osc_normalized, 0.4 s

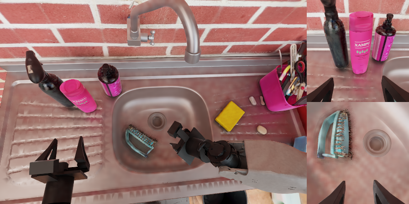R 396 -65 41, 32 38 -87, 75 -67 -1, 36. L 408 256 179, 95 -2 -30, -2 -100 1, 64. Camera 349 82 662, 30 -13 -94, -10 -99 10

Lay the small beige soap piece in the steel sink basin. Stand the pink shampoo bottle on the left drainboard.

[-0.011, -0.375, 0.029, 0.004, -0.004, 0.024, 0.18, 0.274, -0.171, -0.023, 0.000, 0.029, 0.107, -0.86]
